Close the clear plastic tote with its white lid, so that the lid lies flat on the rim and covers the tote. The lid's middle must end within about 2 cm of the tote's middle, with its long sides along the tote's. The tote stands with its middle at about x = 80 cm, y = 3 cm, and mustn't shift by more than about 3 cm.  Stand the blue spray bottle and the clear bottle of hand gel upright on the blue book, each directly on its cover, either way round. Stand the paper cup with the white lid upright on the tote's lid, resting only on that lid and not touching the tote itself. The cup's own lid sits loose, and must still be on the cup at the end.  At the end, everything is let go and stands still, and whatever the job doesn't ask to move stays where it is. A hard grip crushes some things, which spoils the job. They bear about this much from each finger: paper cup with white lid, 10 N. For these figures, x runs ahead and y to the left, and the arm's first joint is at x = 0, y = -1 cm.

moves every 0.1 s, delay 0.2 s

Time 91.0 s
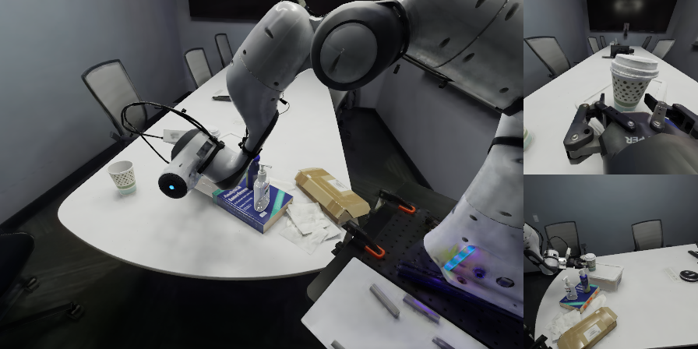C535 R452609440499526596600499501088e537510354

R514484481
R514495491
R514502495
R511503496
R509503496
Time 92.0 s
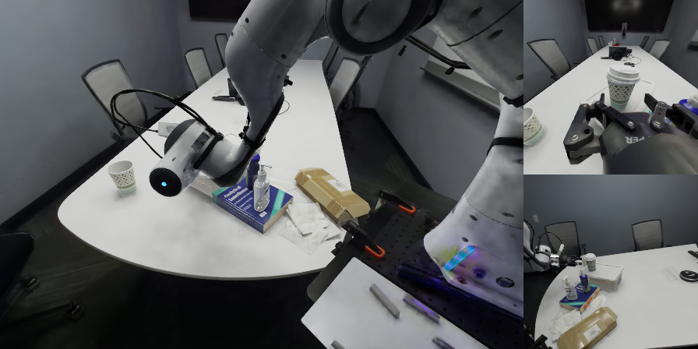C535 R455600431501528596600500499088e538499349

R498501500
R498502500
R498502501
R498502501
R498502501
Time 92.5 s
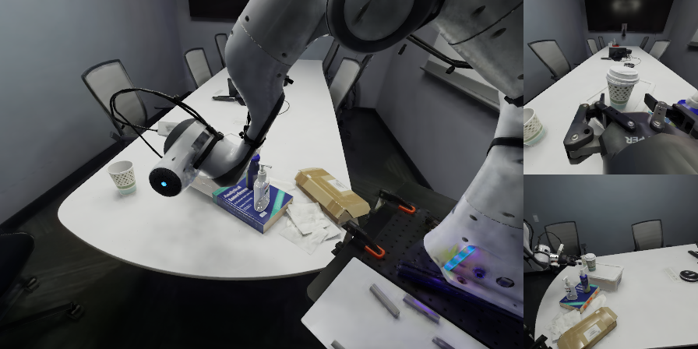C535 R455600431501528596600500499088e538498349

R499502500
R499501500
hold
hold
hold
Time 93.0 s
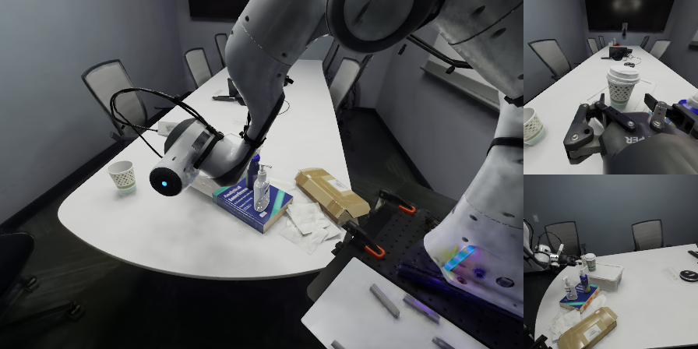C535 R455600431500528596600500500088e538498349

hold
hold
hold
hold
hold
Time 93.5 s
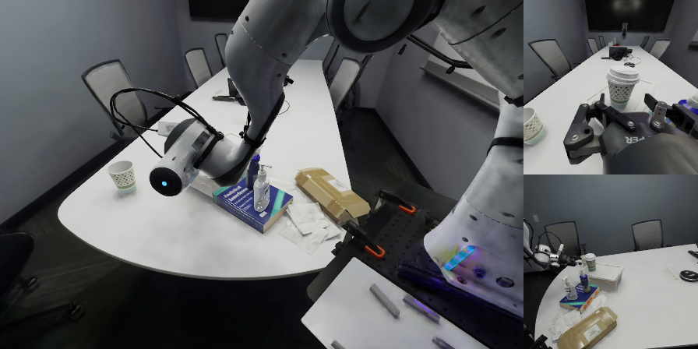C535 R455600431500528596600500500088e538498349

hold
hold
hold
hold
hold
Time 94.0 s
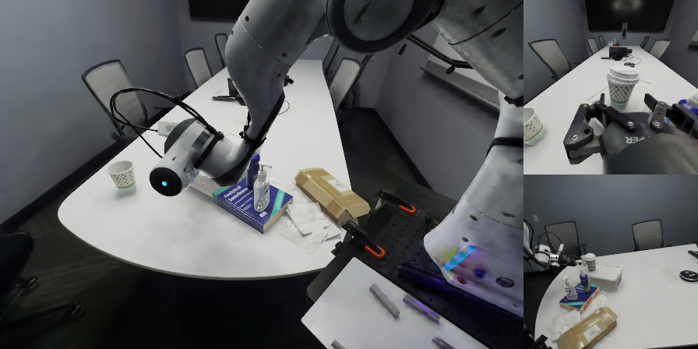C535 R455600431500528596600500500088e538498349

done
